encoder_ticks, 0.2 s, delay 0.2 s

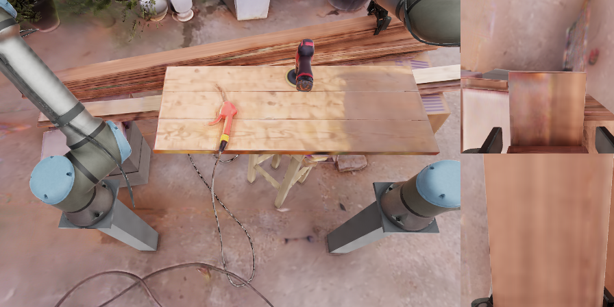R joints -87 -151 -50 -68 91 80, 846 -582 668, 0 0 -100, -98 -22 0, 78. L joints -41 -127 -99 -45 89 -54, 515 882 656, 1 0 -100, 97 22 1, 88. Camera -267 23 1595, 45 3 -89, 2 -100 -2
1060,327,1481,1271,3088,2964,78,1578,602,925,1535,3063,1431,88

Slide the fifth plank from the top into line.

1060,327,1481,1271,3088,2964,64,1611,580,961,1515,3065,1465,88
